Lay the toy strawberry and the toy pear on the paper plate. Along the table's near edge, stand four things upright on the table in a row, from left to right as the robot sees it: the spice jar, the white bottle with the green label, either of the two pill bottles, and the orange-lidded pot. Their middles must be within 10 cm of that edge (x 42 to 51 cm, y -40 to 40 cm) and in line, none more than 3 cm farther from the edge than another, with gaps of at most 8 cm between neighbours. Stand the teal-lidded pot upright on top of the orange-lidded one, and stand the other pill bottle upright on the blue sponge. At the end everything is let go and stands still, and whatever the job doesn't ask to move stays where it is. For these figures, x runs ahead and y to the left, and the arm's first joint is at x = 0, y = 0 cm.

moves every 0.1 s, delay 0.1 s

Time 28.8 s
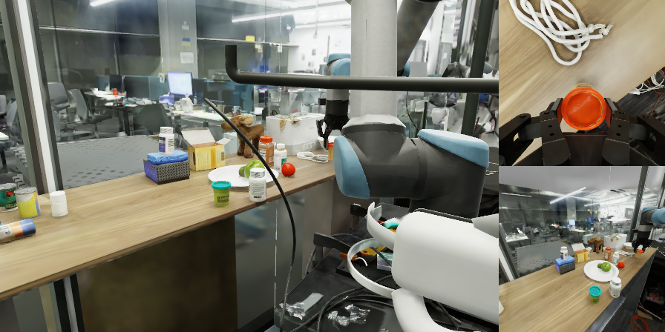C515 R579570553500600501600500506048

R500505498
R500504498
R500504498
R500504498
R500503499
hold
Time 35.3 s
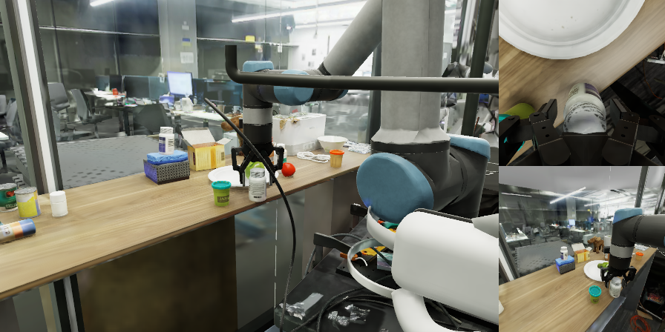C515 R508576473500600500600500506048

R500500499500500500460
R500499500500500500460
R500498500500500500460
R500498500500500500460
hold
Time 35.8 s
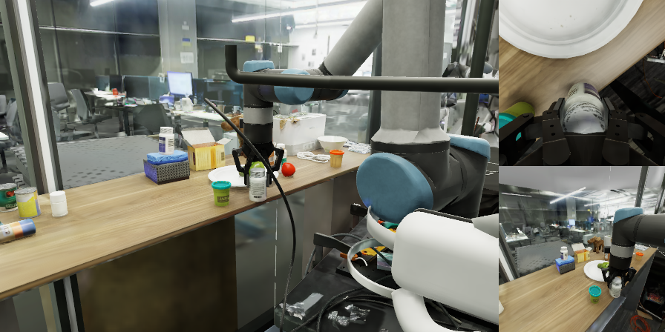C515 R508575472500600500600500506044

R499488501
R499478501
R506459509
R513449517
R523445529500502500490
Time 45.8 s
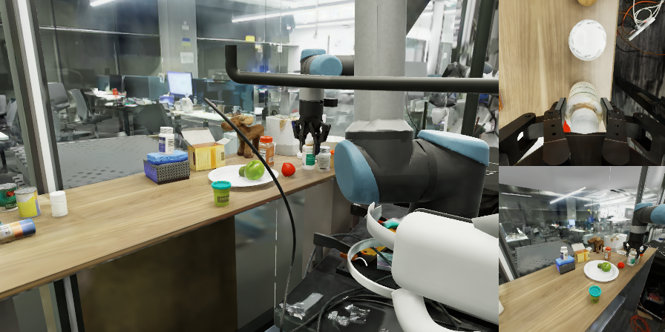C515 R551568526500600501569500428041

hold
hold
hold
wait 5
R500505500
R500510500
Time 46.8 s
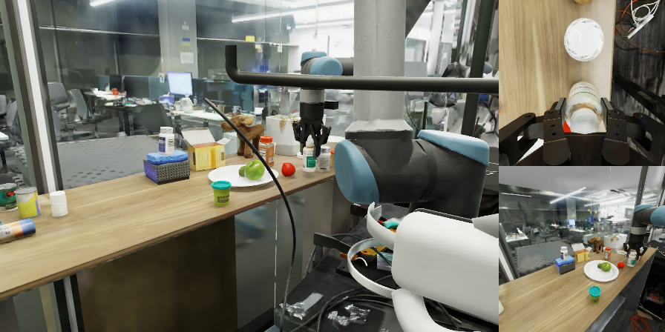C515 R551569526500600500569500427041

R501511500
R501509499
R500506499500500500524
R500505499500500500524
R500502499500500500524
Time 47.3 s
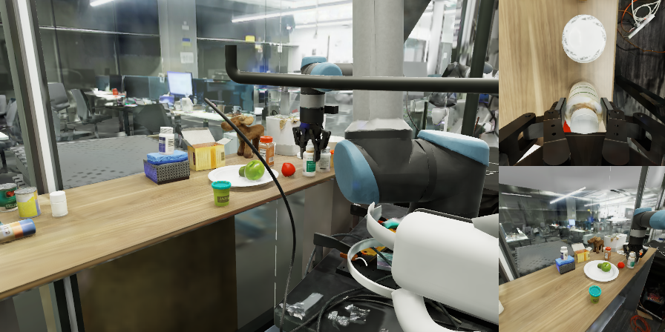C515 R551572526500600500569500427049

R500501499500500500515
R500489499
R500477499
R489457498
R479446498
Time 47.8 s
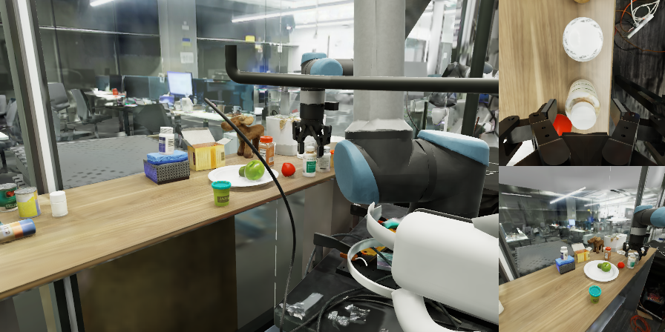C515 R549563525500600500569499427064

R482460499
R492482500
R499498500
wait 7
R499501500500502500500
R495506500500506500500
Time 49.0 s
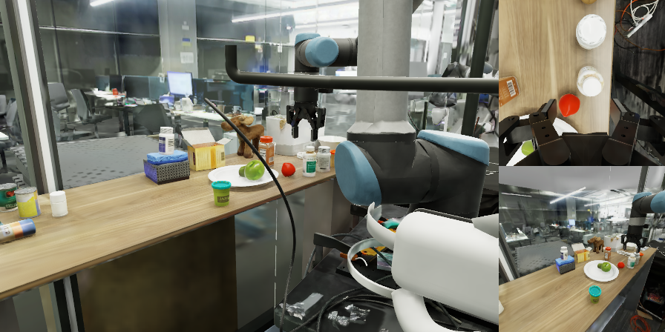C515 R546556525500600500567500426064

R490513500500512500500
R485520499500518500500
R482524498499522500500
R481526497499524500500
R482527496499523500500
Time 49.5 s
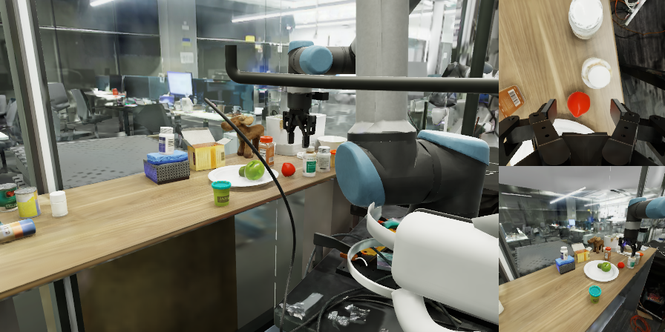C515 R539563525500600500545500411064

R483525495500521500500
R486520495499517500500
R491514496499511500500
R497508498499505500500
R500504499
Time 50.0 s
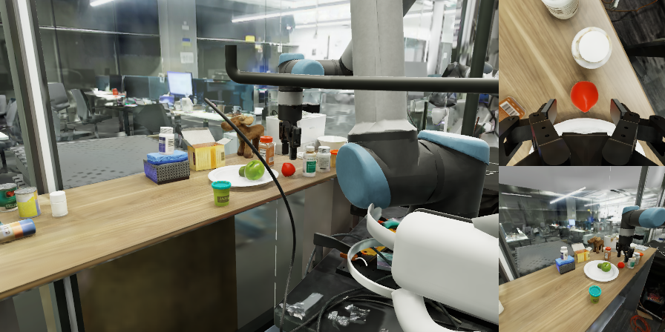C515 R534570524500600501523501403064

R500503499
R500503499
R501503499
R501503499
R500502499
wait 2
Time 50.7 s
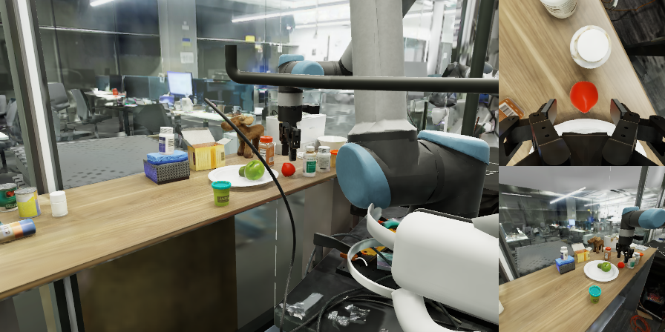C515 R534571524500600500523500403064

hold
R500507500
R501513500
R501517500
R501516499
R500516499
R500516500
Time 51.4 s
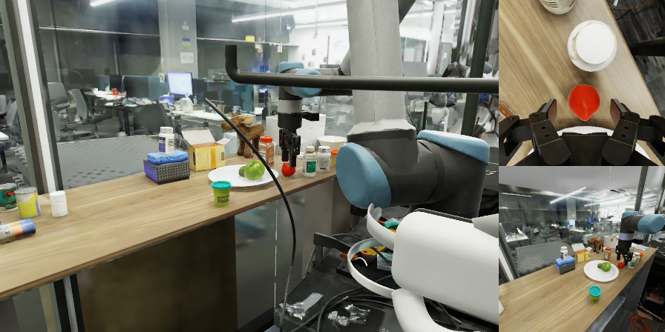C515 R534577523500600500523500403064

R500517500
R500511500
R500507499
R500505500
R500504500500500500460
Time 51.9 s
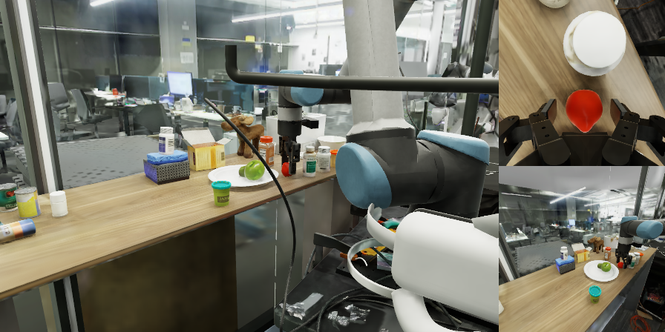C515 R534582523500600500523500403064

R500501500500500500460
R500498500500500500460
R500498500500500500460
R500497500500500500461
R500496501500500500462
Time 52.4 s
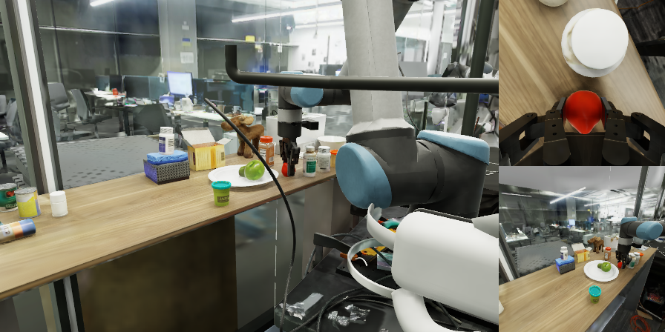C515 R534583523500600499523499403038

R500496501501500500463
R500496502
R500486501
R500475501
R490456499
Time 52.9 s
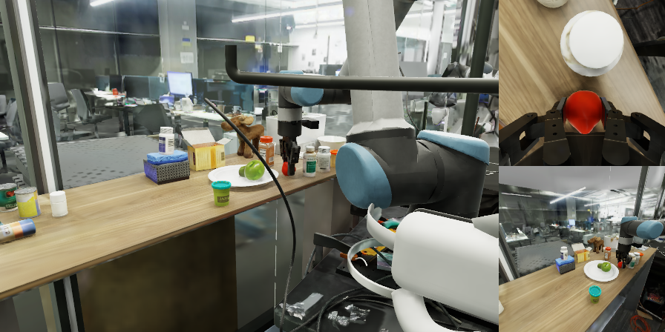C515 R534579523500600500523499403038

R479445496
R465443492501497500490
R458449489501493500490
R451456487501491500490
R448459486501491500490
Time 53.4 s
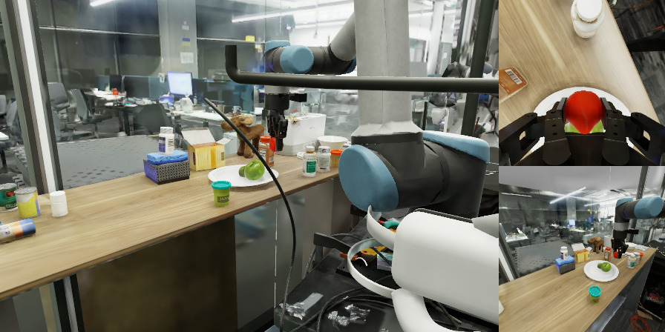C515 R519557519501600499530499404038

R466474492501495501490
R486487497
R500497501
R500497501
R500497501
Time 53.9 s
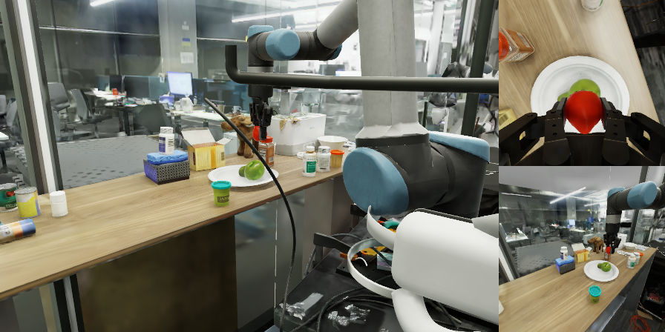C515 R511552516500600500534500406038

R500497501
R500498501
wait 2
R477513496500498500490
R436540483500495500490
R420552475500493499490
R448535481500495499490
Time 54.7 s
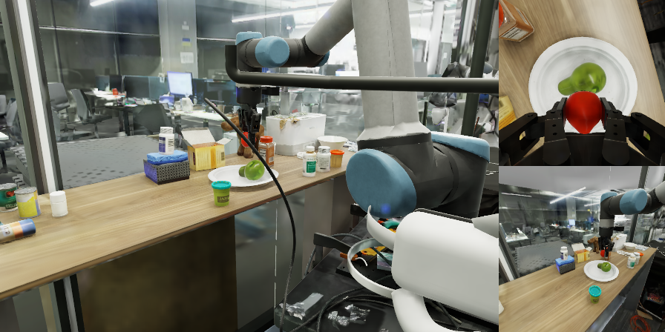C515 R493562512500600500539500408038

R484512494
hold
hold
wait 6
R500506500
R500512500
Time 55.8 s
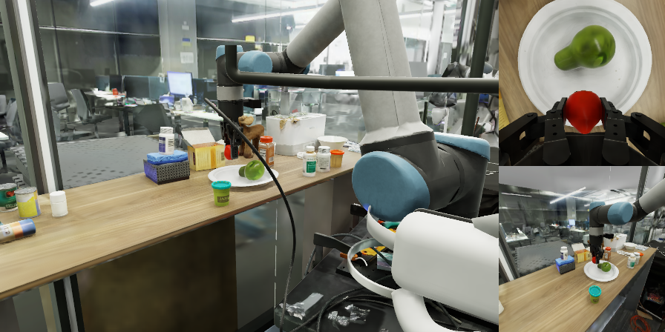C515 R489565510500600501540500408038

R501517499
R501517499
R501518498
R501512499
R502512498
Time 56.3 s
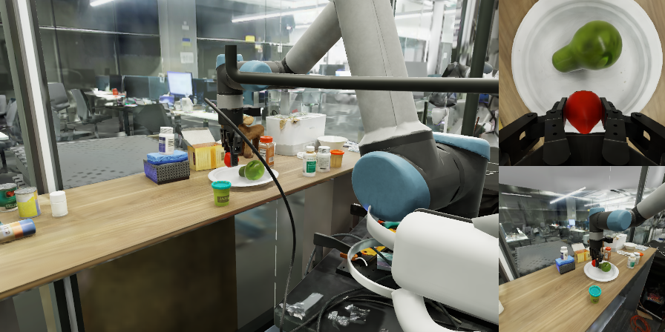C515 R489572510500600501540501408038

R501514498
R501518498
R501518499
R502518498
R502512498
